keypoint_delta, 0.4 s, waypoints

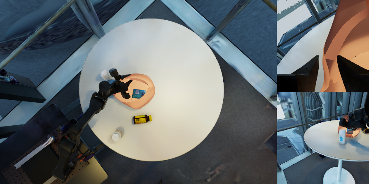R -58 1083 211, 78 28 56, 41 45 -79, 28. Camera 1185, -1 99 12, 100 1 0

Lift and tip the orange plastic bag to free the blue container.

R499506504516505475492480519
